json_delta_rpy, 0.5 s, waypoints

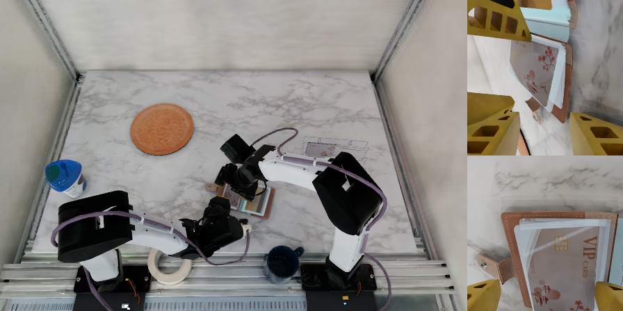R 254 -14 27, 10 32 -94, -35 -87 -34, 67. L 198 17 31, 79 -21 -57, -54 20 -82, 34. Camera -164 -6 944, 51 -2 -86, -1 -100 1

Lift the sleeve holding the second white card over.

{"right": {"position": {"x": -1.1, "y": -0.9, "z": -4.0}, "rotation": {"roll": -0.4, "pitch": 0.4, "yaw": 0.0}}, "left": {"position": {"x": 16.0, "y": -6.2, "z": -0.3}, "rotation": {"roll": 1.9, "pitch": 0.8, "yaw": -0.2}, "grip": 0.38}}
